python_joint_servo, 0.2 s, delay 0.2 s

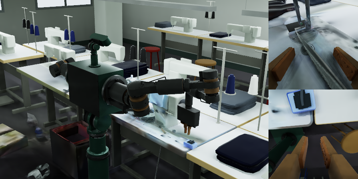R joints 16 35 -17 -125 -84 -82 -107, 329 -432 130, 1 0 -100, -9 -100 0, 17. L joints -101 -119 138 -64 72 111 -97, 504 240 16, 47 75 -46, 85 -52 0, 53. Camera -1000 -1555 982, 61 72 -33, 77 -64 0
right.servo_j([0.288, 0.602, -0.301, -2.177, -1.475, -1.424, -1.875])
right.gripper.move(0.017)
left.servo_j([-1.770, -2.083, 2.416, -1.119, 1.253, 1.931, -1.690])
left.gripper.move(0.053)

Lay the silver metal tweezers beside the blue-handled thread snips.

left.servo_j([-1.756, -2.078, 2.426, -1.140, 1.257, 1.937, -1.680])
left.gripper.move(0.040)
